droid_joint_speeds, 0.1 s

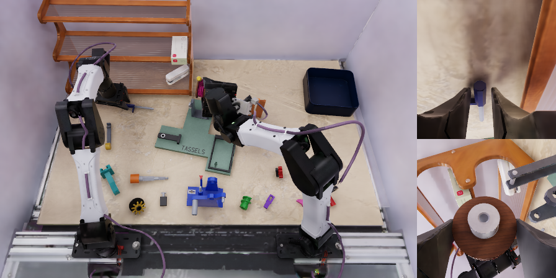R joints 40 112 72 15 33 111, 474 8 168, 93 7 -37, -37 8 -92, 70. L joints 6 145 128 -65 1 -77, 519 322 18, 14 -1 -99, 98 -12 14, 26. Camera -154 12 966, 48 -1 -88, 0 -100 1

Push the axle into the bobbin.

[0.00, 0.00, 0.00, 0.00, 0.00, 0.00, 0.68, 0.00, -0.01, -0.02, 0.02, 0.00, 0.00, 0.72]
